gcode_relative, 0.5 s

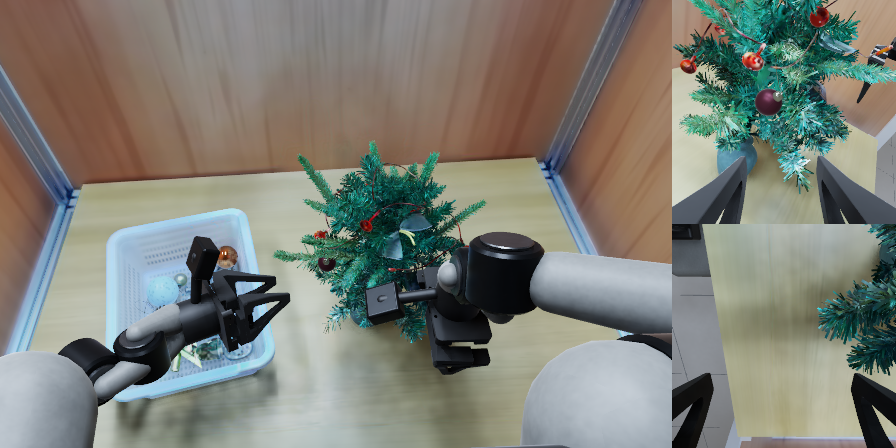R 294 -171 258, -2 1 -100, 100 2 -2, 89. L 365 55 264, 45 -88 -15, -81 -48 34, 44. Camera -17 -12 882, 63 -3 -78, -3 -100 1

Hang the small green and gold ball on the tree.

T1 G91 G1 X0.0 Y0.0 Z0.0 A0.0 B0.0 C0.0 S89.4
T2 G91 G1 X7.1 Y62.6 Z-63.6 A29.6 B7.4 C-10.6 S52.1
